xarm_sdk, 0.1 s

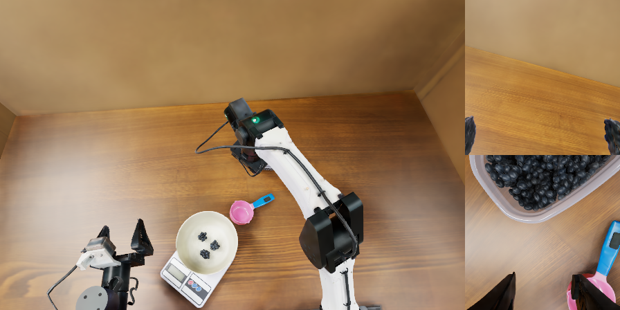R 425 -73 153, 18 -2 -98, -70 -70 -12, 36. L 246 258 195, 100 3 -8, 5 -97 25, 88. Camera 71 -4 865, 47 -2 -88, -7 -100 -1
right.set_servo_cartesian([425.2, -73.1, 152.7, -173.1, -8.2, -45.9])
right.set_gripper_position(345)
left.set_servo_cartesian([245.5, 258.4, 194.6, 108.3, -74.9, 74.1])
left.set_gripper_position(850)

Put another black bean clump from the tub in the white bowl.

right.set_servo_cartesian([464.7, -92.5, 138.5, -171.3, -9.2, -53.6])
right.set_gripper_position(352)
left.set_servo_cartesian([245.5, 258.3, 194.9, 107.9, -74.9, 74.4])
